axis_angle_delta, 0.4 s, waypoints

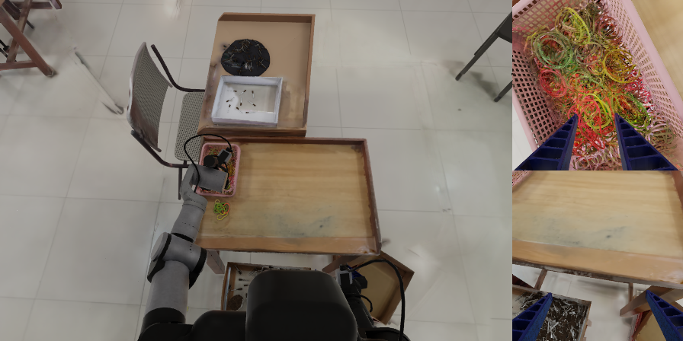R 238 -212 104, 80 14 -58, 18 -98 0, 103. L 591 199 40, 44 -2 -90, -46 -87 -20, 44. Camera 73 36 1221, 42 1 -91, 2 -100 0

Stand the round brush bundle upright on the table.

left position: -0.5 -0.1 1.2; rotation: 0.02 0.27 -0.96 1.9; gripper: 4.6
